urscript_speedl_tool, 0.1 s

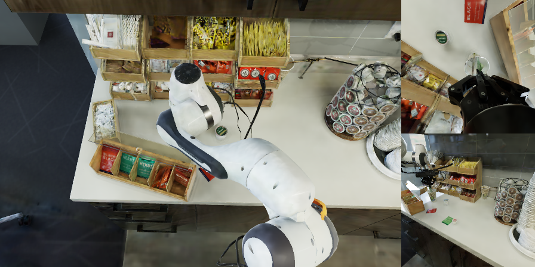R -66 964 531, -10 99 13, -76 0 -65, 3. Camera 1112, 1 89 45, 100 -1 0

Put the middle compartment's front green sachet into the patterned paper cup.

speedl(in_tool([0.002, -0.004, 0.010, 0.00, 0.00, 0.00]), a=5)
rq_move(255)
